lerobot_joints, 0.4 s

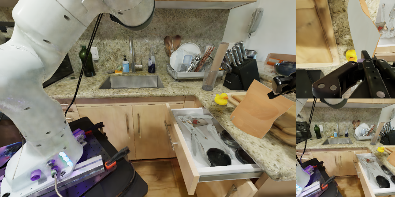R joints -29 47 -38 -66 61 92 -114, 568 -482 176, 41 40 -82, -69 72 1, 6. Camera 26 -439 346, 62 63 -46, 71 -70 0
{"j1.pos": -28.8, "j2.pos": 47.0, "j3.pos": -37.7, "j4.pos": -66.3, "j5.pos": 60.8, "j6.pos": 92.1, "j7.pos": -113.9, "grip.pos": 6}

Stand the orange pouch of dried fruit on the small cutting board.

{"j1.pos": -29.4, "j2.pos": 46.4, "j3.pos": -38.1, "j4.pos": -63.9, "j5.pos": 60.6, "j6.pos": 90.0, "j7.pos": -112.1, "grip.pos": 0}
